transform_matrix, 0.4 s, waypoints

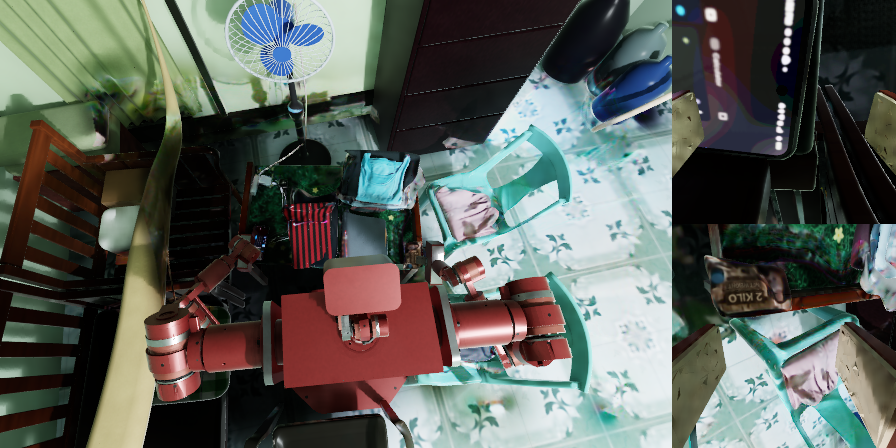R 282 -317 212, 48 -4 -88, 87 -8 48, 51. L 388 389 20, 7 4 -100, -99 12 -7, 73. Camera -35 42 1453, 36 -2 -93, -9 -100 -1
right matrix: 0.092 0.873 0.480 0.282 0.996 -0.083 -0.040 -0.317 0.005 0.481 -0.876 0.212; gripper: 0.051
left matrix: -0.117 -0.990 0.074 0.388 -0.992 0.121 0.045 0.389 -0.053 -0.068 -0.996 0.020; gripper: 0.073

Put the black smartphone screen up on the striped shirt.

right matrix: 0.092 0.872 0.480 0.282 0.996 -0.083 -0.040 -0.317 0.005 0.482 -0.876 0.212; gripper: 0.050
left matrix: -0.117 -0.991 0.059 0.377 -0.992 0.120 0.051 0.390 -0.057 -0.052 -0.997 0.019; gripper: 0.072
